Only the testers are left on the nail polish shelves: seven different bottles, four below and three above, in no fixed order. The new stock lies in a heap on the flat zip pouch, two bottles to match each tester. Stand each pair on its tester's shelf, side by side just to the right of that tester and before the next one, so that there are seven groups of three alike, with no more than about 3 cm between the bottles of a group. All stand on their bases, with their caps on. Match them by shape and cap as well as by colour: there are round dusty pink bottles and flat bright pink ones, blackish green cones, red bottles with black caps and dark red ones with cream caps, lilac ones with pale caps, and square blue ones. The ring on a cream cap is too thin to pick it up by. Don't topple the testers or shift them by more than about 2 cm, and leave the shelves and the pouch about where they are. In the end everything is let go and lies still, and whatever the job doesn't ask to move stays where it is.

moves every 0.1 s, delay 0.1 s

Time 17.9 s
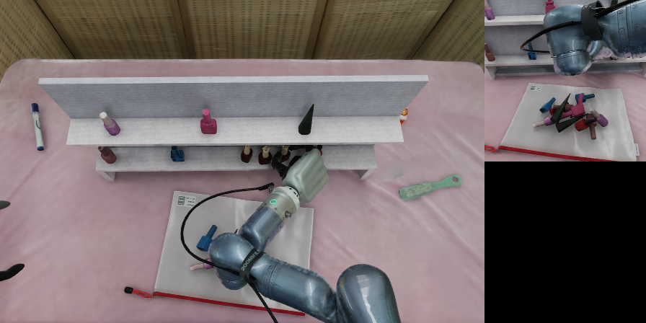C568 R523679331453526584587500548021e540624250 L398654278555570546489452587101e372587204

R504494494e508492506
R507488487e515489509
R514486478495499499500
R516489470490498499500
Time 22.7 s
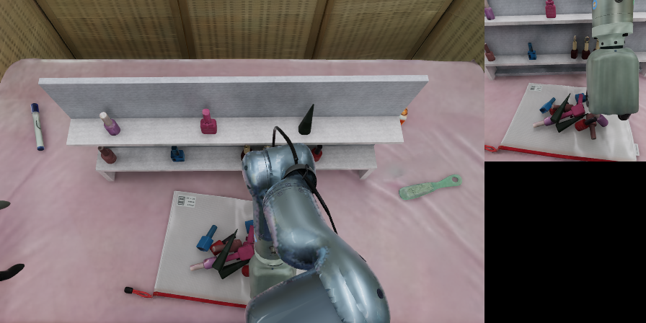C568 R521679273557569544506551414022e516575251 L398654278555570546489452587101e372587204

R497500493502475492500
R497501494502477493500
R499501494501481494500
R499501493501484495500e477502477
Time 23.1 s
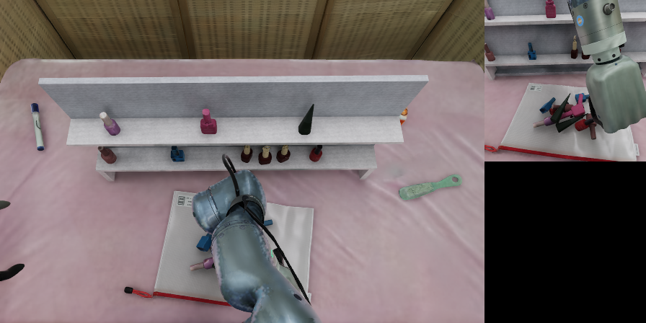C568 R520679271545562565540551424022e505574243 L398654278555570546489452587101e372587204

R500500496501492497500e484503484
R502499499
R502500501
hold
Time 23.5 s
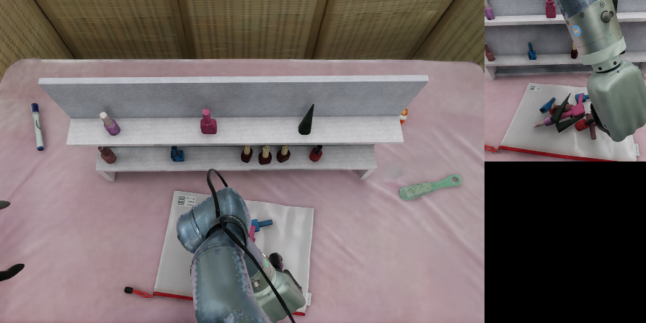C568 R519679269540560570549550429022e500575238 L398654278555570546489452587101e372587204

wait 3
R493509497
R486517495
R481522492
R480522492
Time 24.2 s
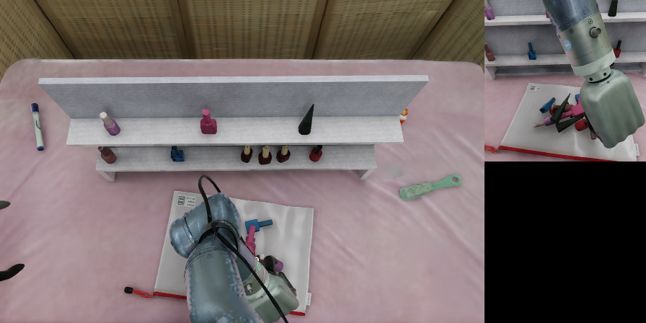C568 R515685268541559570549550429022e499580238 L398654278555570546489452587101e372587204

R484522495
R489521499
R494518502
R496515503
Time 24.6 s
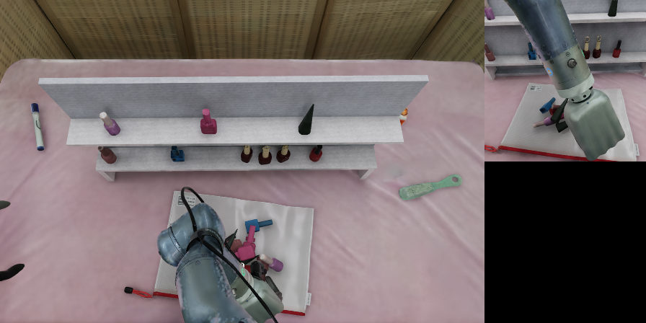C568 R511692267540559570549550429022e498588238 L398654278555570546489452587101e372587204

R497512503
R498510502
R499507502
R500504502
